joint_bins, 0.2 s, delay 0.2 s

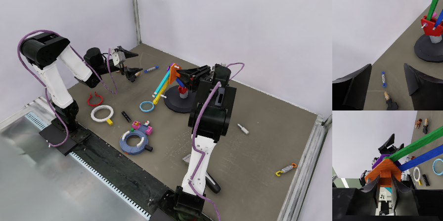R joints 18 109 60 50 -57 89, 379 -11 228, 25 97 0, 1 0 -100, 21. L joints 3 88 20 77 39 30, 384 233 182, 81 -58 10, -44 -70 -56, 69. Camera -230 -399 776, 54 42 -73, 60 -80 -1

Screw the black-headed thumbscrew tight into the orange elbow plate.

128 128 128 128 128 128 2 135 130 130 115 119 115 200
